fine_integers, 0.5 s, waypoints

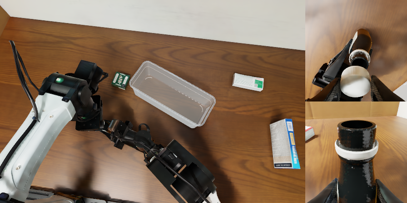R 284 210 51, 28 95 -11, 96 -28 -1, 34. L 281 212 152, -4 -1 -100, 98 18 -4, 29. Camera 156 13 777, 33 4 -94, 13 -99 1
28382,20960,5107,-15110,-11258,-13410,3352,28141,21162,15244,-19898,-23964,487,2878

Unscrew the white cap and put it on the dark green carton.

28372,20963,5109,-15117,-11248,-13405,0,28628,21323,16205,-19703,-24312,137,0
